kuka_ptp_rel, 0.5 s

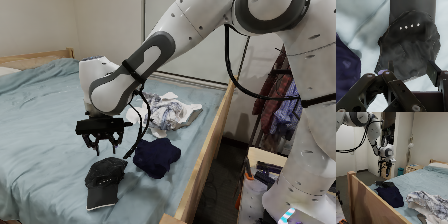R joints 8 32 11 -105 -7 134 68, 610 197 252, -3 0 -100, 70 71 -2, 53. Camera 156 532 707, 45 -77 -46, -84 -53 6

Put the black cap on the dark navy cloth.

PTP_REL {A1 1.79, A2 6.50, A3 -1.64, A4 1.72, A5 -1.13, A6 4.85, A7 0.41}
